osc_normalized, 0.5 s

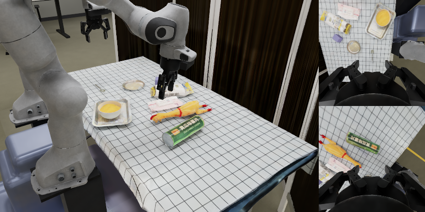R 388 -281 219, -11 4 -99, -85 -52 8, 85. L 336 254 312, 2 -3 -100, -100 -2 -2, 85. Camera -143 -1017 700, 48 71 -51, 83 -56 0

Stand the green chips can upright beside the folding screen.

[0.240, -0.115, -0.364, 0.086, 0.089, 0.539, -1.00, 0.000, 0.000, 0.000, 0.000, 0.000, 0.000, -1.00]
